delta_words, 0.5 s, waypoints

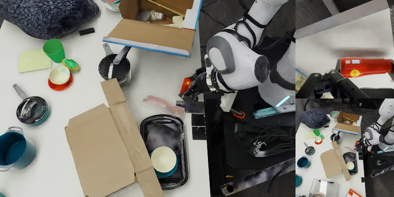R 119 835 474, -48 82 31, -45 7 -89, 74. Camera 854, -3 89 46, 100 3 0

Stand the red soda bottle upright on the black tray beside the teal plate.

R left 11 down 4 tipnear 1 cw 1 open 15
